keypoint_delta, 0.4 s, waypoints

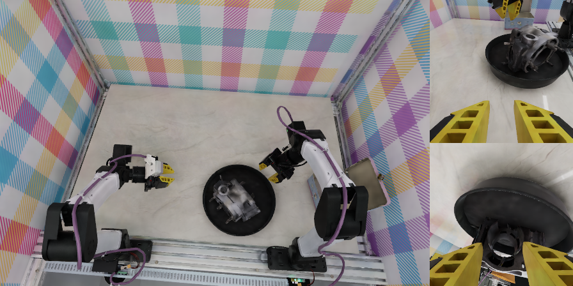R 201 875 356, -49 87 -7, 65 31 -70, 40. L -145 868 341, 93 35 11, 12 -1 -99, 23. Camera 1000, 1 88 48, 100 -1 0

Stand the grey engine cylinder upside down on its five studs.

R450514494503504460505479443 L500500500501500495500500504
